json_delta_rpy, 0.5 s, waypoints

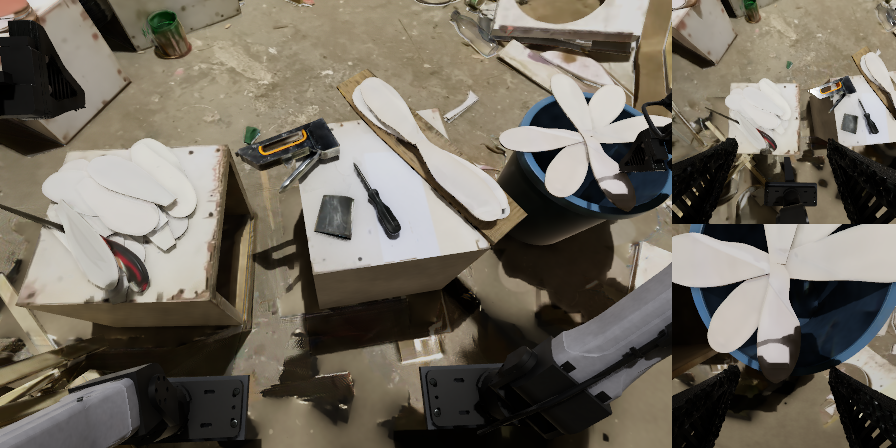R 344 -557 52, 16 5 -99, 3 -100 -5, 93. L 274 274 307, 47 -1 -88, 1 -100 1, 94. Camera 43 7 545, 39 -3 -92, -4 -100 2

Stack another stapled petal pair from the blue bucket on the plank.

{"right": {"position": {"x": 1.9, "y": 8.7, "z": -38.7}, "rotation": {"roll": -0.3, "pitch": 0.0, "yaw": -3.1}}, "left": {"position": {"x": -0.1, "y": -0.1, "z": 0.2}}}
